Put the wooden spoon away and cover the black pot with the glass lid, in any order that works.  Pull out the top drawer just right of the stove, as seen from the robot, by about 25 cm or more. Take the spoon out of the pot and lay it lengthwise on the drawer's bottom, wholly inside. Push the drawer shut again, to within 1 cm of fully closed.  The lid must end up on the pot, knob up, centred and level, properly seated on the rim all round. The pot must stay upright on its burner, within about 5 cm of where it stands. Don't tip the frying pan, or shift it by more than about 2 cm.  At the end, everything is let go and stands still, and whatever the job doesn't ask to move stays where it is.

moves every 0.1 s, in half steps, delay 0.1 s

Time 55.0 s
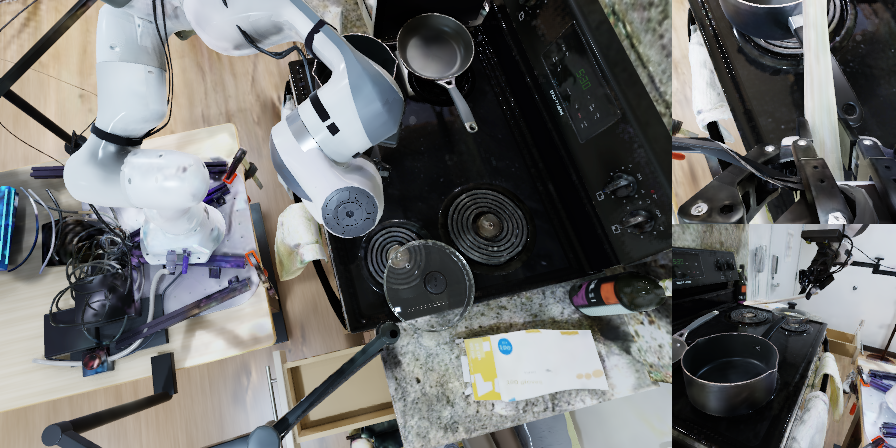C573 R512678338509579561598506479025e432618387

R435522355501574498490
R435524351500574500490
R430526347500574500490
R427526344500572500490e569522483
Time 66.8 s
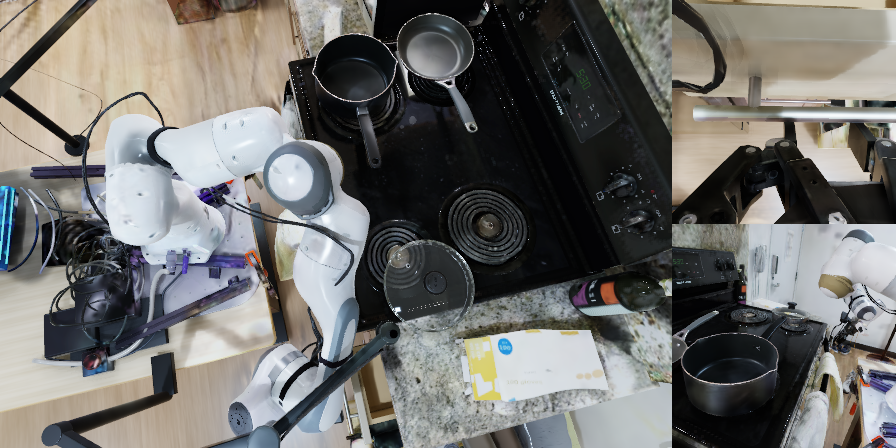C573 R507766222553585509524496403044e491650319

R619486528514500477500
R609486527511500480500
R598488523510500484500
R576488518508502488500
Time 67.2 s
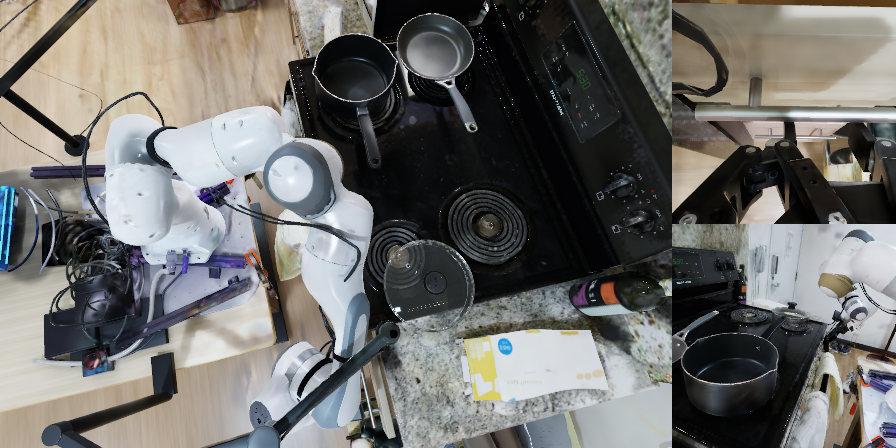C573 R521766226558580513524498403044e491649320

R564488516506502489500
R555488512505502491500
R551488511503504492500
R544488509502504494500
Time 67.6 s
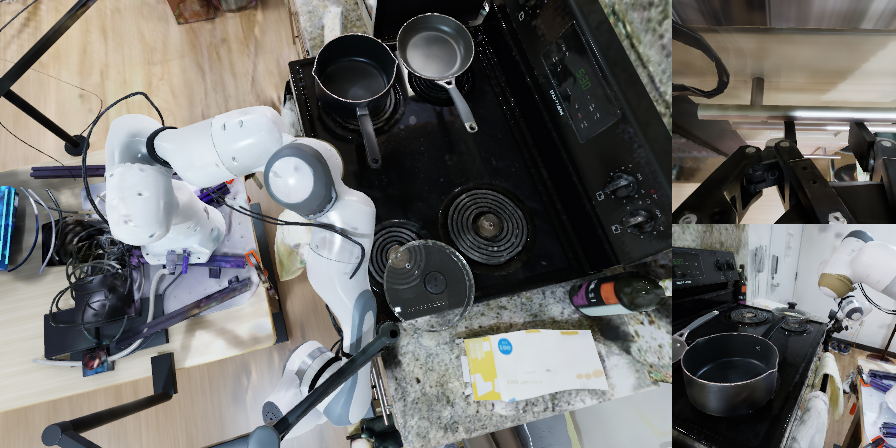C573 R528766228560578515525500403044e491650320

R542490508502504494500
R542490508501504496500
R542490508501504496500
R544490509
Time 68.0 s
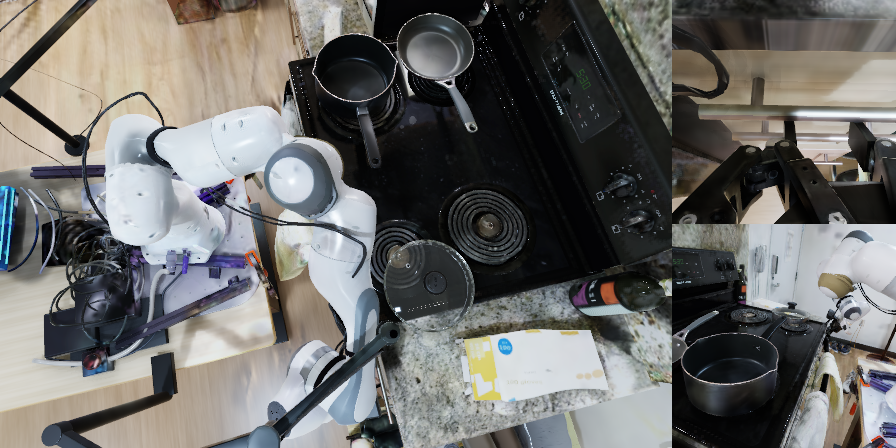C573 R530766228561578516525500403044e491650320

R542490508
R536490506
R532490507
R532488507
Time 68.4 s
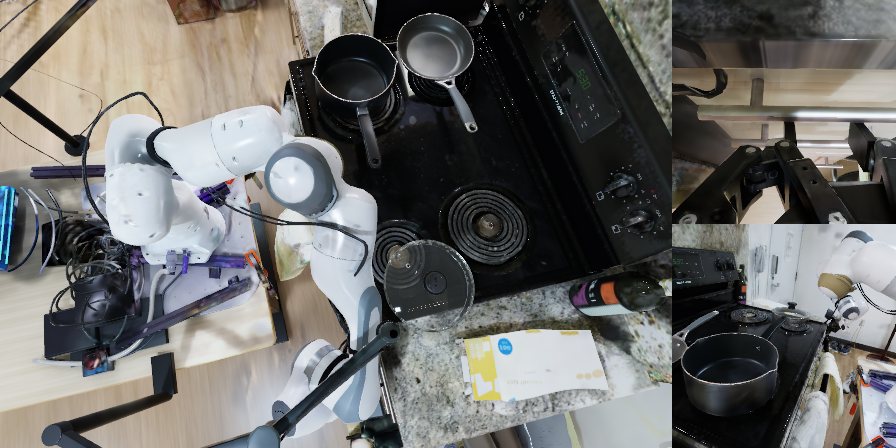C573 R532766229561578516525500403044e491650320

R532488507
R532488507
R532488507
R532488507
R532488507
R492472506490502509500
R451454507483500524500
R413438508477500537500
R384430513472500543500
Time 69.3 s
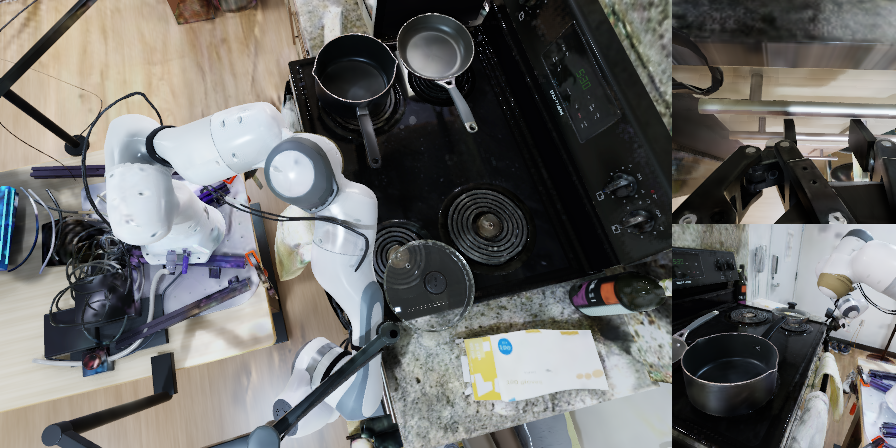C573 R529763228556582513526497404044e491649324

R368432516471500547500
R359438517471500549500
R358440515471500549500
R358440513471500549500
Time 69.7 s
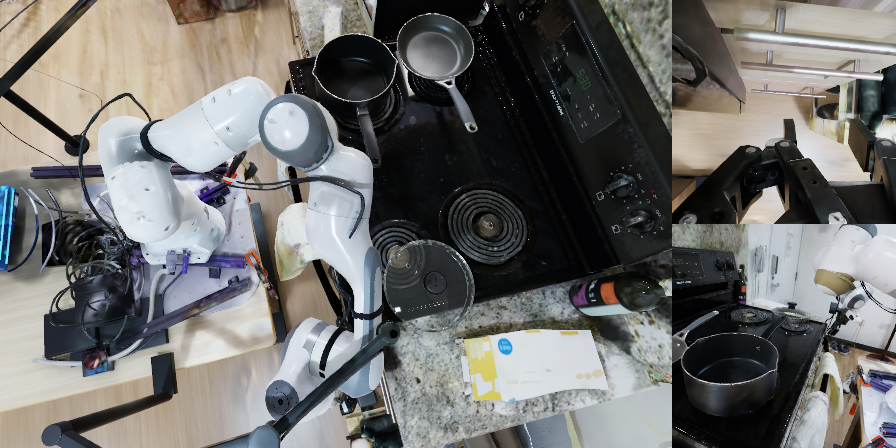C573 R512753228536593501530490405044e489644338

R372438511469498548500
R387436510467496548500
R418432512463492547505
R443430512460488548505
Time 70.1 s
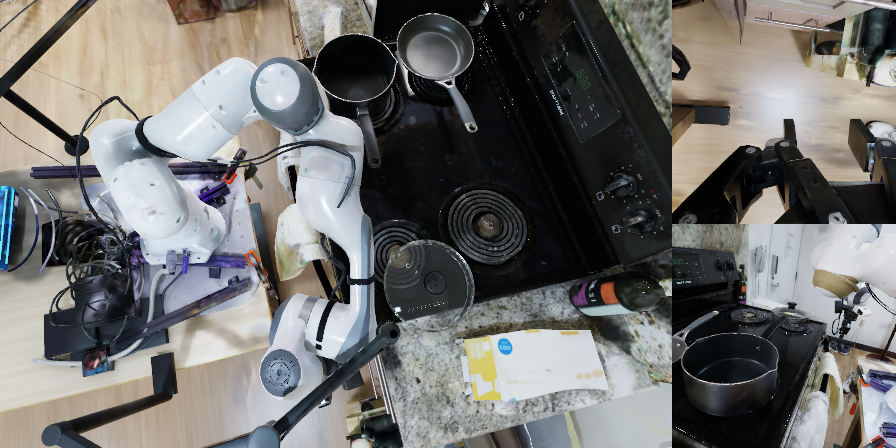C573 R494745231514599490535486407044e484644352

R478426516457484546509
R502422518455482544506
R531420521454480541510
R547418522453476539506
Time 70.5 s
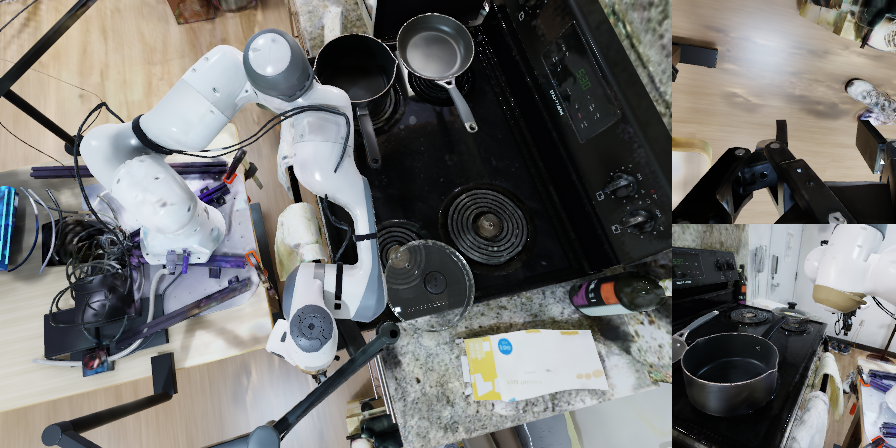C573 R492737235495597475547480414055e477649368

R568410530455474538511e433556591
R585402535456474536507e436544575
R600396549465476528509
R607394558474480521500
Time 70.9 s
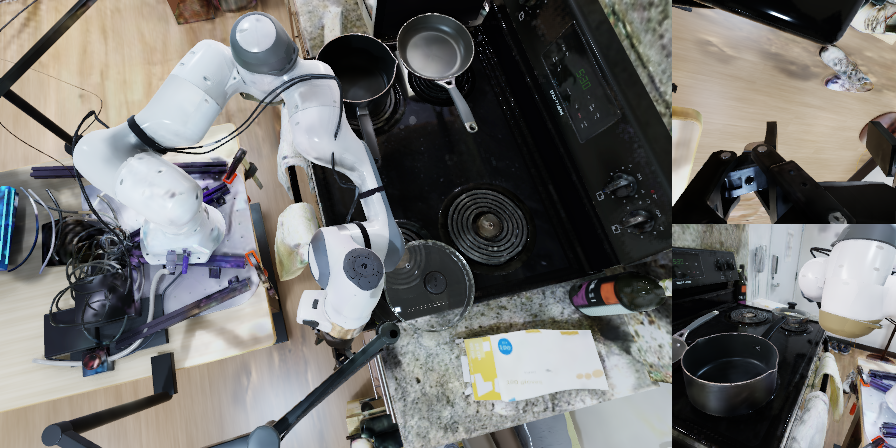C573 R501726242481588457562476425068e468655381

R606394568485484512506
R600398579496490507500e473466516
R597400588508496501500e482446504
R596404596516500495500
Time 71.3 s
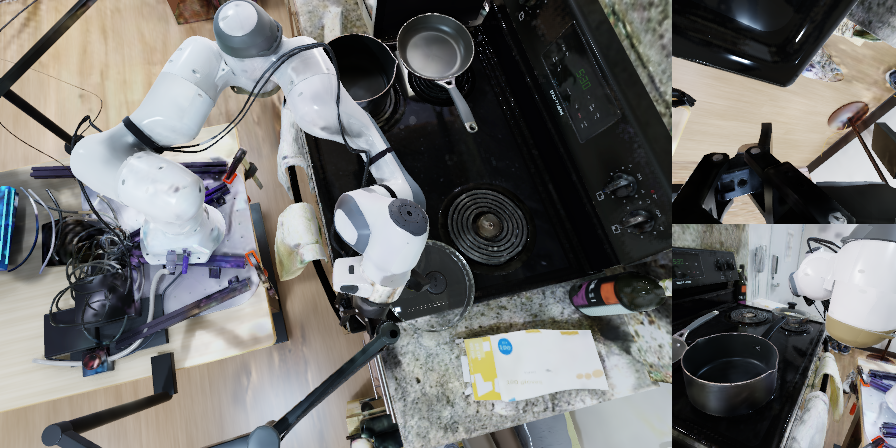C573 R516712252480583448570475433075e462655386

R597408607527504488500
R597408613533506484500
R599410618538508481500
R600410621542508483500
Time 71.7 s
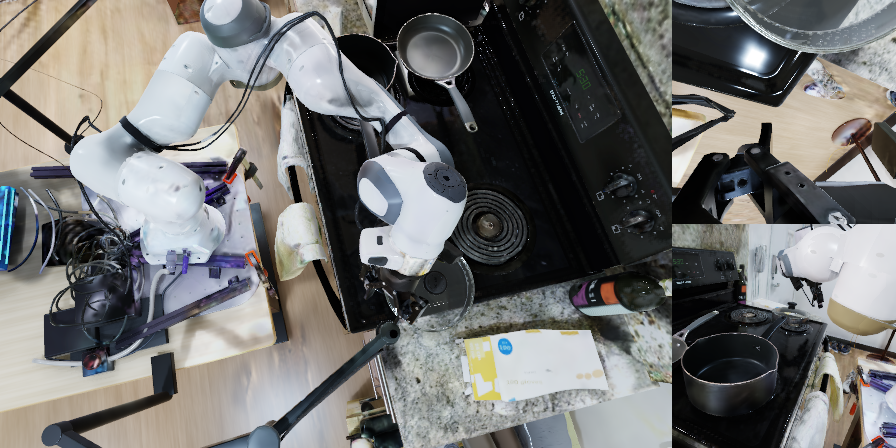C573 R528699266484589457568479430075e461648386

R613436602548508483500
R624460583552508484500e544406414
R626504541553506486500e570424389
R627538512554506489500
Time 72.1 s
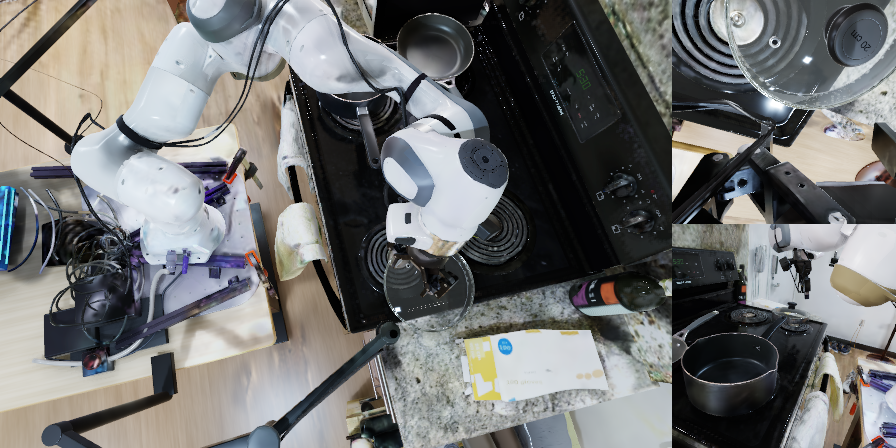C573 R542692279490596475564487425075e463637380

R594540503541504493500
R564524509527502496500
R540502526516500497500
R528492541511498498500
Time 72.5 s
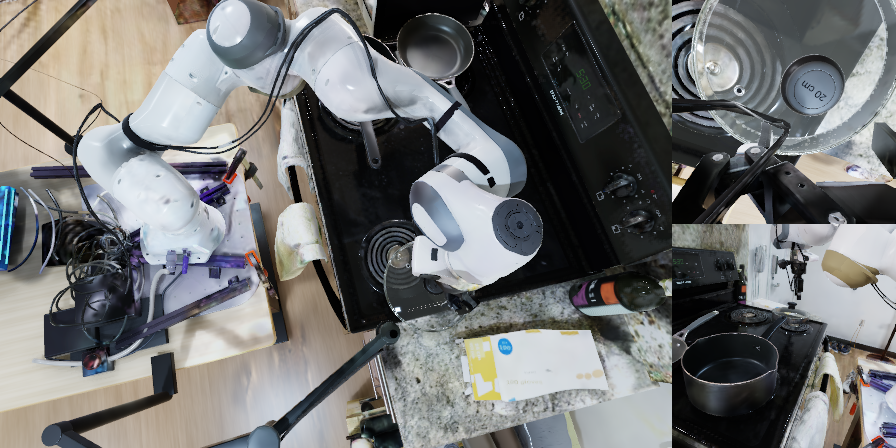C573 R553697275493599492562498421075e472633366

R523494544509498499500
R519496538509500499500
R513498530506500500500
R507500517
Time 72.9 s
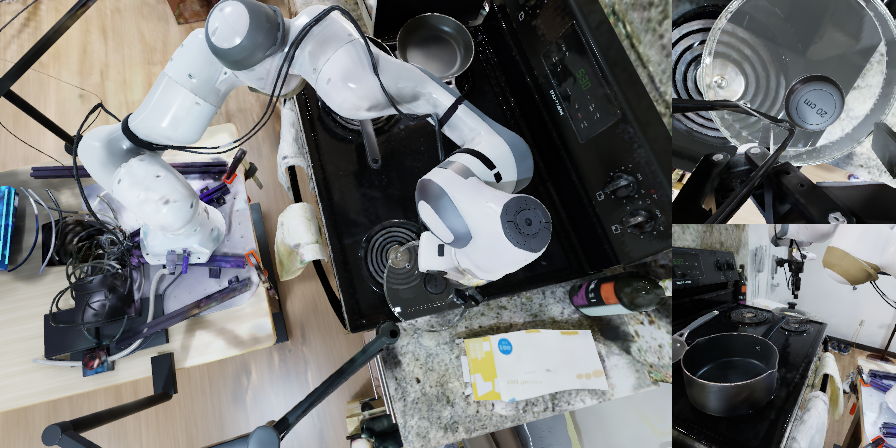C573 R556697279494600494563499422075e472631365

R500500506
hold
R495502496
R496502494
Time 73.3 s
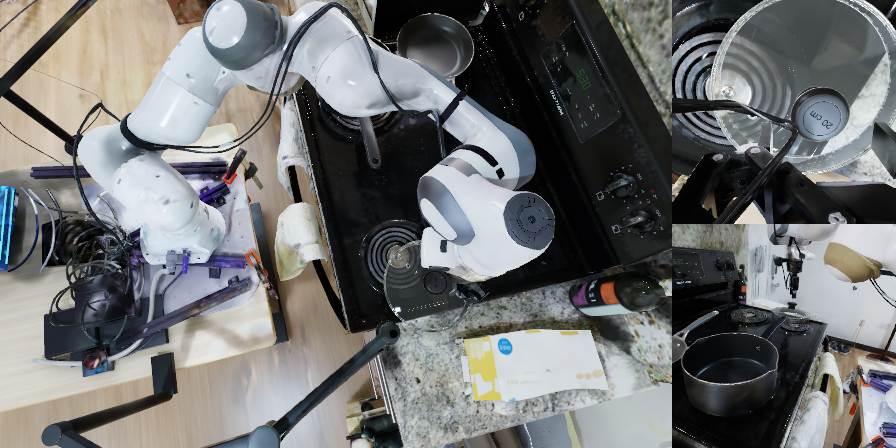C573 R557696281495600496563501422075e472630365

R496502494
R496502494
R496502494
R496502494
R496502494
R498502495
hold
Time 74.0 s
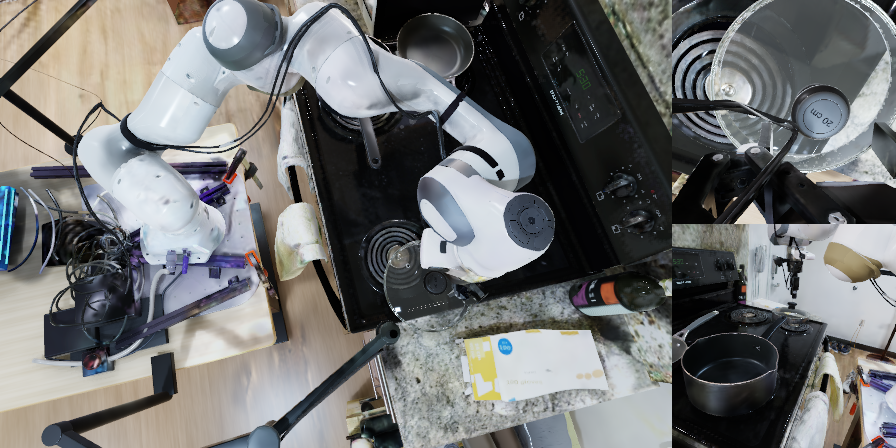C573 R556696281494600496562501422075e472630365

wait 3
R505520498503500503500
R508534494506500508500
R511538493508500509500
R513536494506500506500
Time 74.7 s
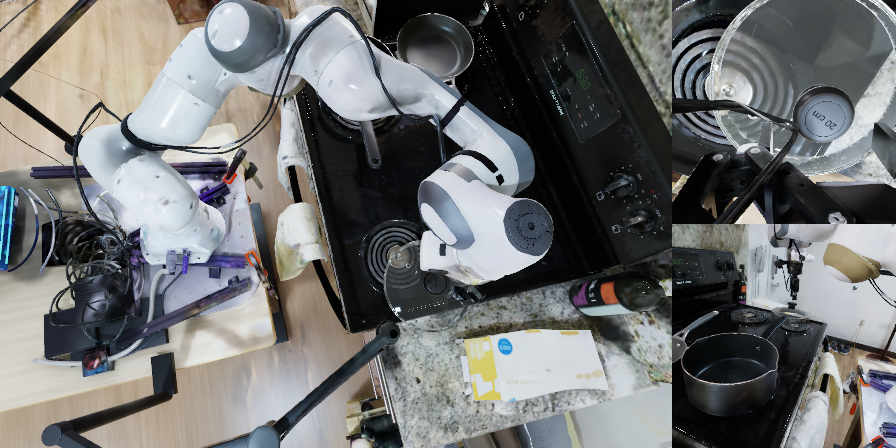C573 R556700280492600498562503422075e473631364

R512530496
R511526499
R509518503
R510518501
